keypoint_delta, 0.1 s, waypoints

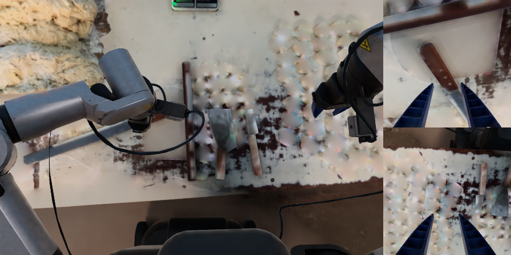R 323 690 178, 3 98 -19, -99 1 -13, 43. L -126 820 196, 0 100 0, -9 0 -100, 47. Camera 892, 0 98 20, 100 0 0

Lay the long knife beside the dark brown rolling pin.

R500500500504500501495500500 L474499497521500496477500502
